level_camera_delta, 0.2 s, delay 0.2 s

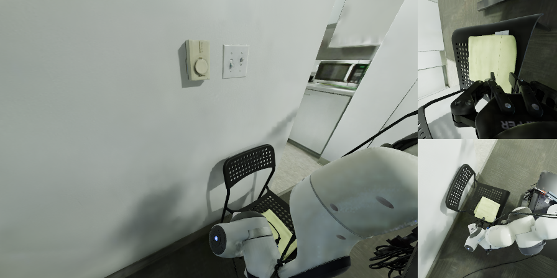R 217 708 288, 58 76 29, -67 65 -35, 38. Camera 492, -1 51 86, 100 1 0

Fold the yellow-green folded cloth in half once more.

R491543506506500492499
